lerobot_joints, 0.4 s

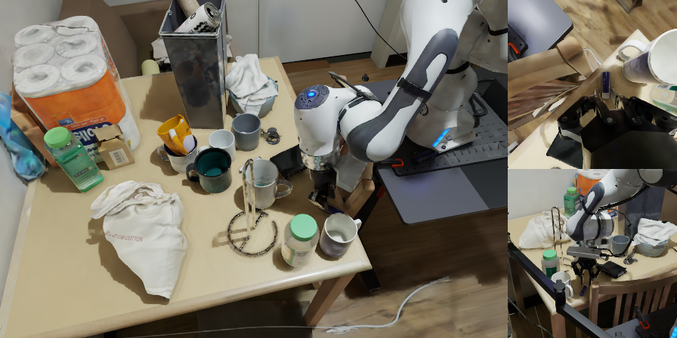R joints 37 17 -14 -136 28 140 42, 415 210 37, -22 17 -96, 69 73 -3, 33. Camera 692 619 802, -11 -58 -81, -98 19 -1
{"j1.pos": 36.6, "j2.pos": 16.7, "j3.pos": -14.0, "j4.pos": -135.8, "j5.pos": 27.6, "j6.pos": 140.3, "j7.pos": 42.5, "grip.pos": 38}

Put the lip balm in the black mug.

{"j1.pos": 36.3, "j2.pos": 15.8, "j3.pos": -13.8, "j4.pos": -136.2, "j5.pos": 27.8, "j6.pos": 141.6, "j7.pos": 41.3, "grip.pos": 38}
